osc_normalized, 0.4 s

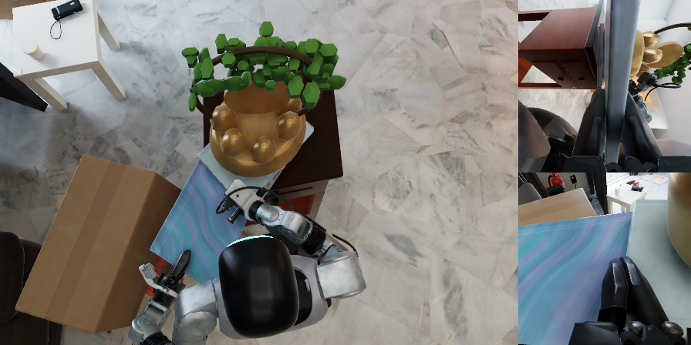R 259 49 809, 62 57 -53, 67 -75 -2, 0. L 129 178 797, 79 -61 -9, 7 -6 100, 12. Camera -12 6 1868, 28 -4 -96, -20 -98 -2

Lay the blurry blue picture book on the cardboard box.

[0.001, 0.001, -0.009, 0.004, -0.007, -0.005, 1.00, -0.228, 0.124, -0.013, -0.008, -0.016, 0.071, 1.00]
